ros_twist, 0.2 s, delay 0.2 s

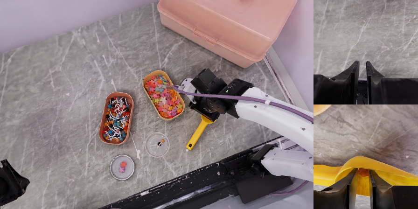R 219 -220 33, 14 10 -98, 60 -80 1, 18. L 209 383 153, 37 2 -93, 6 -100 0, 13. Camera 146 -8 752, 23 -7 -97, -35 -94 -1

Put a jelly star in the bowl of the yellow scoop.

right_twist: {linear: {x: -0.002, y: 0.000, z: -0.001}, angular: {x: 0.00, y: 0.00, z: 0.00}}
right_gripper: {position: 0.033}
left_twist: {linear: {x: 0.000, y: 0.000, z: 0.000}, angular: {x: 0.00, y: 0.00, z: 0.00}}
left_gripper: {position: 0.012}
